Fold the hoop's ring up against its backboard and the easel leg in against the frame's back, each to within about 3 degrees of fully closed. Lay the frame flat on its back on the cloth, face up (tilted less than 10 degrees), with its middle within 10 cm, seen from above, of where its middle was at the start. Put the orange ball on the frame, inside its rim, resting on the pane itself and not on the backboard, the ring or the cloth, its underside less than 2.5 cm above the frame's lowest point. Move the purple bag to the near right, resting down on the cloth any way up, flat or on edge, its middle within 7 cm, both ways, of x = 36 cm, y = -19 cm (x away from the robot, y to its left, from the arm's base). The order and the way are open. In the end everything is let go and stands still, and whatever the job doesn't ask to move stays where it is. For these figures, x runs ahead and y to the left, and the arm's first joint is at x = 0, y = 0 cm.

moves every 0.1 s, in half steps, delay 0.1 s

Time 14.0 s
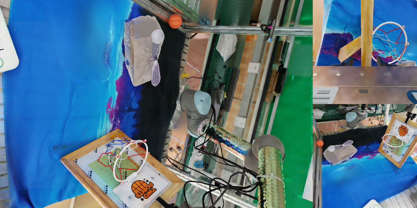C644 R613588120499594533505533406046

R500512506
R500510506
R500508506
R502506506501500502460
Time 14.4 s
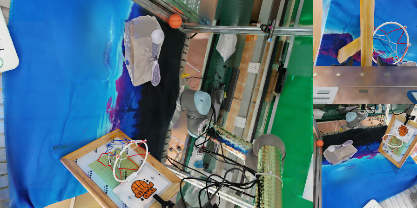C644 R613591121499594533505533406039

R502500504501500502460
R501498502501500502468
R500498500500500500482
R500498500500500500481
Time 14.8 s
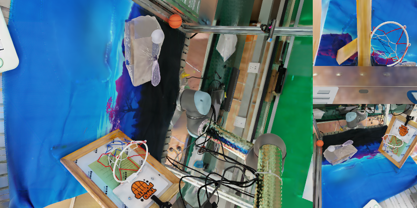C644 R613591121498594534505534406019

R500498500500500500481
R500472500
R500444500
R500450500
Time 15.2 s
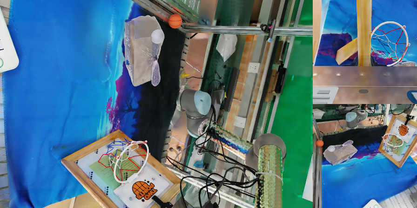C644 R613586121498594534505534406019

R500480500
hold
hold
hold
